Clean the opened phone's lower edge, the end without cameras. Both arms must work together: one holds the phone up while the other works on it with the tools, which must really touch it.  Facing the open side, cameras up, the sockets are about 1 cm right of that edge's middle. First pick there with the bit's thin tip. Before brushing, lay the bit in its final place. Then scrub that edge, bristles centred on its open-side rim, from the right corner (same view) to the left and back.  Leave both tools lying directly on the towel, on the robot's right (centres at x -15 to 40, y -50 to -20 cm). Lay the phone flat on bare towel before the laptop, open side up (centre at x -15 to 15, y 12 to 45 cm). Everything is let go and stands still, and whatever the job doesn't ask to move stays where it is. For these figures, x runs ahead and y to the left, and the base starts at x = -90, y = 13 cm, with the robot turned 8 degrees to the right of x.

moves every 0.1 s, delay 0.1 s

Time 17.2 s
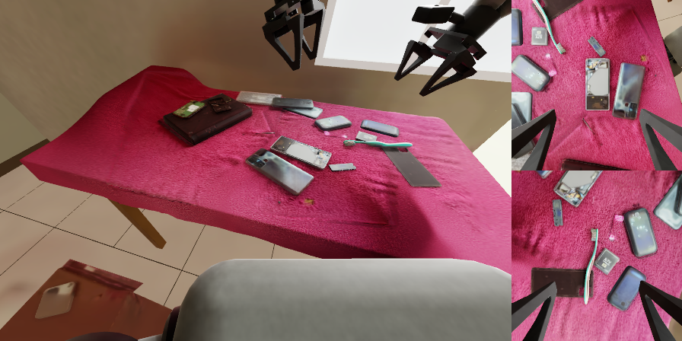C546 R589540360457590497493500600089e598495271 L526527354538589475448499415089e466486285

L506535494497501495500
L505539495497501495500
L505537495497500495500
L505535496497500495500
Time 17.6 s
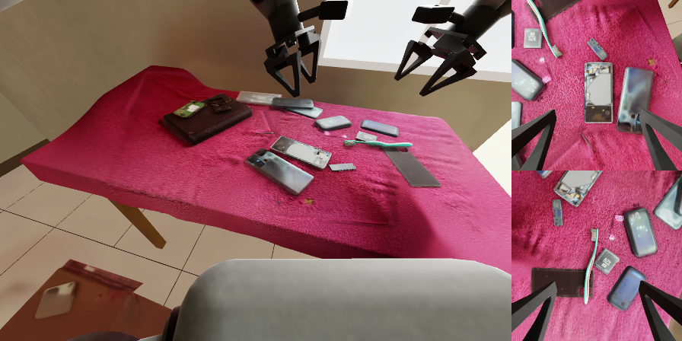C546 R589540360457590497493500600089e598495271 L528541352543586472447500415089e462490287

L505535495497501495500e487517512
L506537495497501495500e486519513
L504535496497500495500
L502522498498499496500
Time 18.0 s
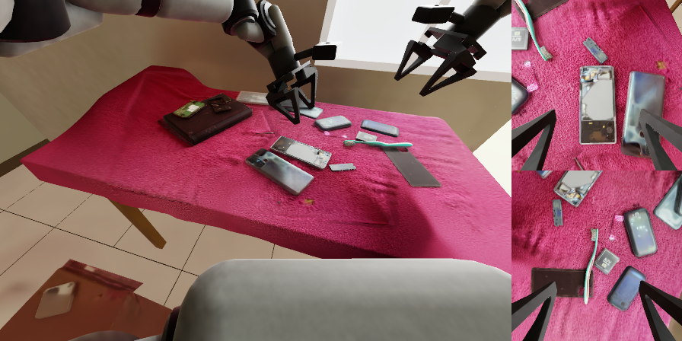C546 R589540360457590497493500600089e598495271 L531555350549581468446499416089e458495290

L502517497499500497500
L503516498499500497500
L503518497
L502516498499501499500
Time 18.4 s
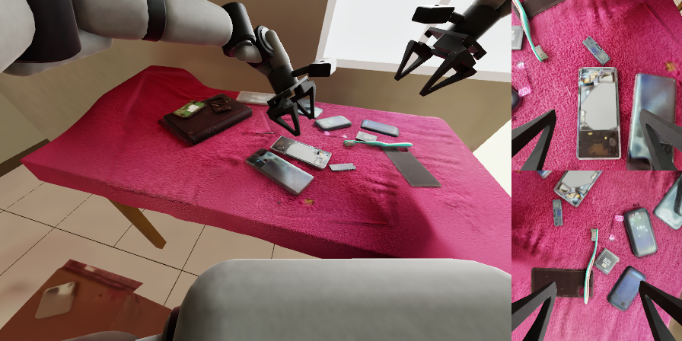C546 R589540360457590497493500600089e598495271 L532562349552579467447500415089e456499293

L502511498499501498500
L502509499
L502509499
L502508499
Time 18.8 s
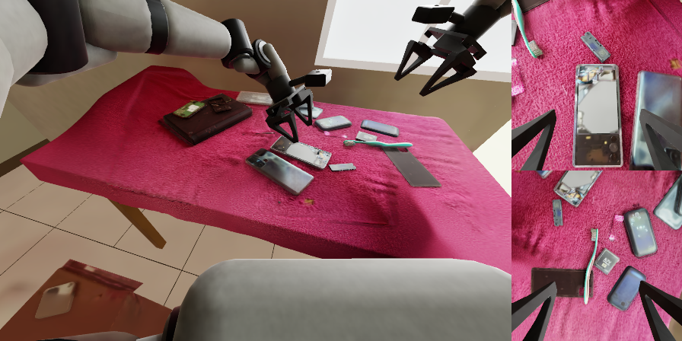C546 R589540360457590497493500600089e598495271 L531566349553577466447499415089e455501294

L503509498500501499500
L503509498
L502506498
L501503499
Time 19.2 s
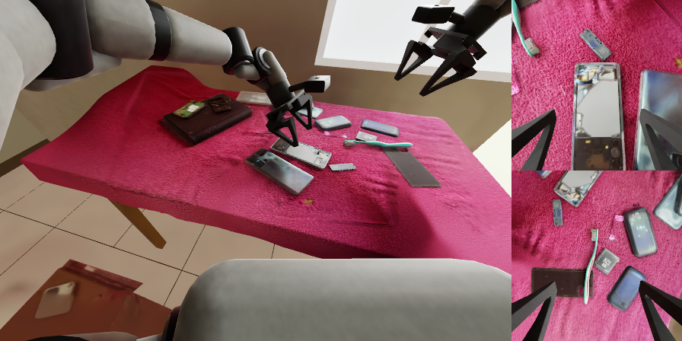C546 R589540360457590497493500600089e598495271 L532568349554577465446499416089e455503295

hold
hold
hold
L501509499
L501516499
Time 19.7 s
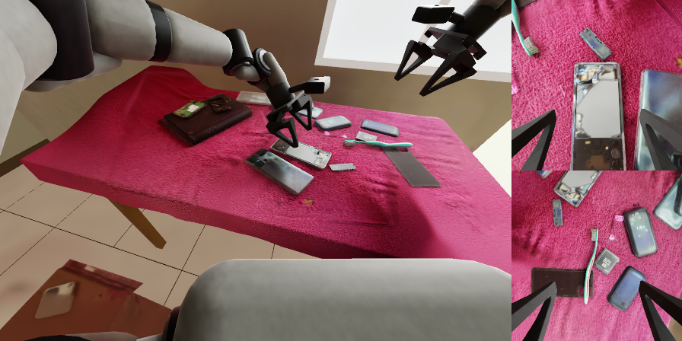C546 R589540360457590497493500600089e598495271 L532569349554577466446500416089e455503295

L500517498
L501513499
L501509501
L501509501
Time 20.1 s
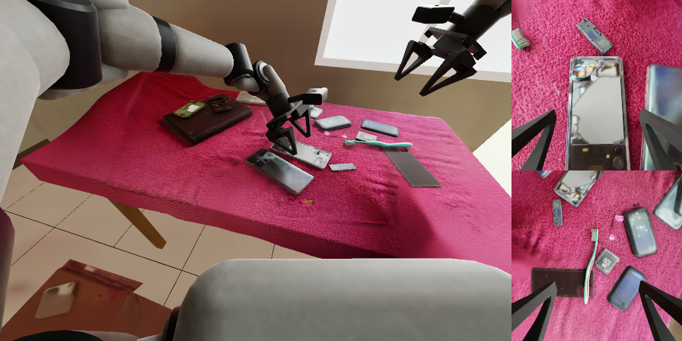C546 R589540360457590497493500600089e598495271 L532575348554577465446500416089e455505296

L499507501
L499506501
L500505501
L500505501
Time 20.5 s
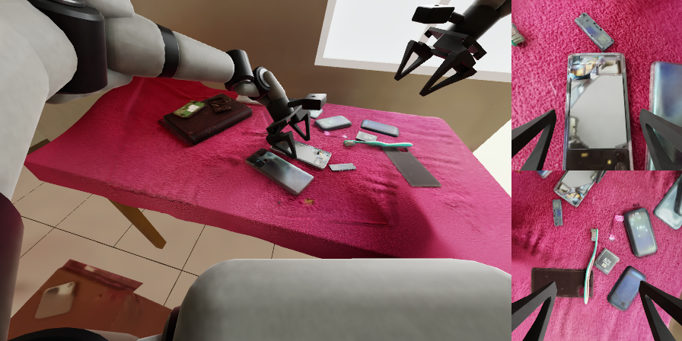C546 R589540360457590497493500600089e598495271 L532578348554577465446500416089e455507297

L499504501
L499503501
L499503501
L500503501
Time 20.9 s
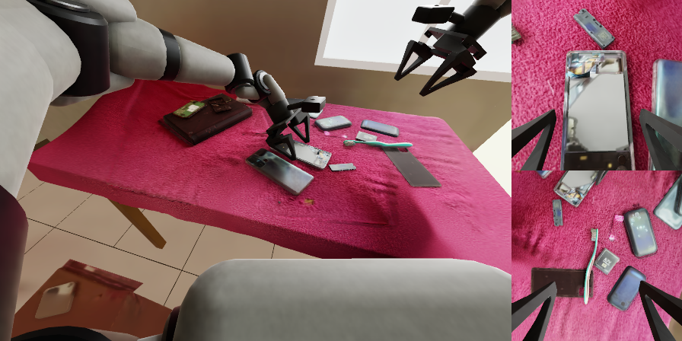C546 R589540360457590497493500600089e598495271 L532579348554577465446500416089e455507297

L500502501
hold
hold
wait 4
R500499500500500500460 L500499501500500499465
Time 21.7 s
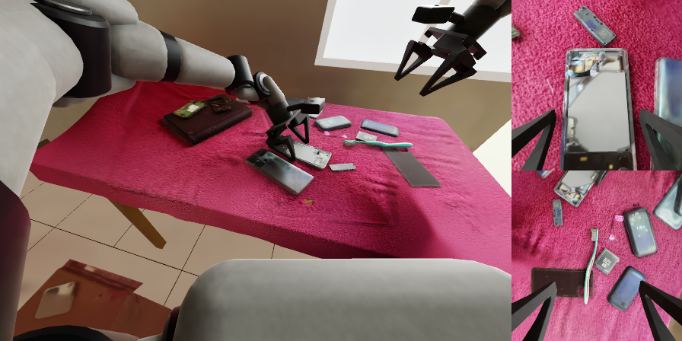C546 R589540360457590497493500600089e598495271 L532580348554577465446500416089e456508298

R500499500500500500460 L500499501500500499465
R500499500500500500460 L500499500500499500479
R500499500500500500464 L500499500500499500483
R500499500500500500480 L500499501500500500483
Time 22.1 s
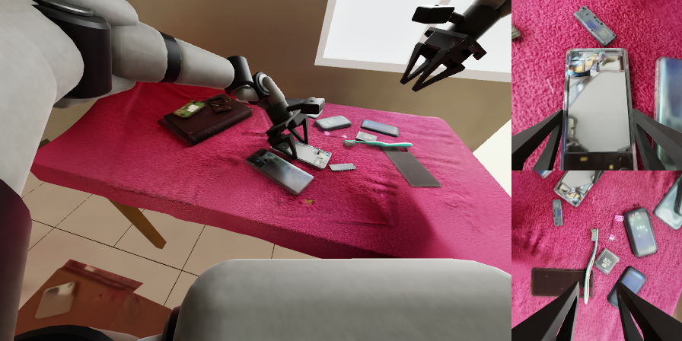C546 R589540360457590497493500600034e598495271 L532580348554577465446500416072e455508298

R500499500500500500493 L500499500500500500483
hold
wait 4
R486504502500500502500
R472509504
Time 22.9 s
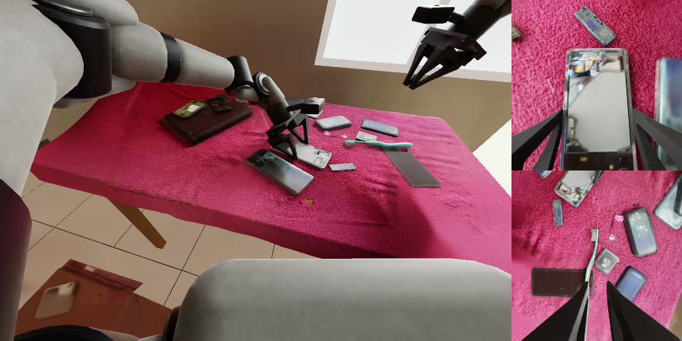C546 R589540361457590498494500600019e598495271 L532580348554577465446500416072e455508298

R476509502500499502500
R474508503500499502500 L500493500
R470509505501500503500 L500487500
R464513505500500504500 L499484499
